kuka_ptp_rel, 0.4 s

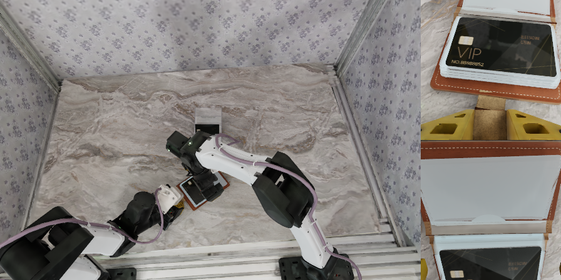R joints 48 124 96 -63 0 107, 271 2 43, -2 -1 -100, -85 -53 2, 92. L joints -42 91 9 44 8 5, 221 86 14, 51 -61 -61, -77 -64 0, 20. Camera -40 -20 913, 47 -1 -88, -6 -100 -2

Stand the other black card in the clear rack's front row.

R: PTP_REL {A1 -0.08, A2 0.40, A3 -1.38, A4 1.86, A5 -0.27, A6 -0.22}
R: GRIP(93.0)
L: GRIP(17.0)
